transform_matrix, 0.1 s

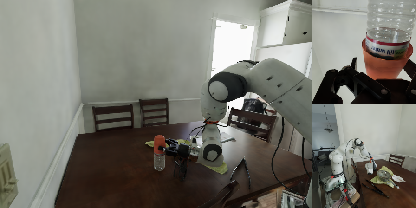R 648 -73 155, 86 47 18, -48 88 0, 84. Camera 167 573 556, 61 -77 -21, -78 -63 3
matrix: 0.159 -0.481 0.862 0.648 0.084 0.877 0.474 -0.073 -0.984 -0.003 0.180 0.155; gripper: 0.084

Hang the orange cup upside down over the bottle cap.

matrix: 0.151 -0.481 0.864 0.627 0.084 0.877 0.474 -0.080 -0.985 0.001 0.173 0.192
